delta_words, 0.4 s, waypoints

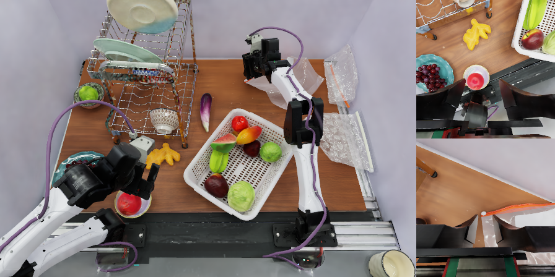R 180 884 822, -32 62 71, 91 0 42, 38. L -199 786 301, 23 81 53, 91 1 -41, 85. Camera 954, 1 87 49, 100 -1 0

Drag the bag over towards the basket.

R left 7 down 1 near 2 ccw 2 close 1 L right 57 down 3 near 12 tipaway 9 cw 4 tipright 5 open 1
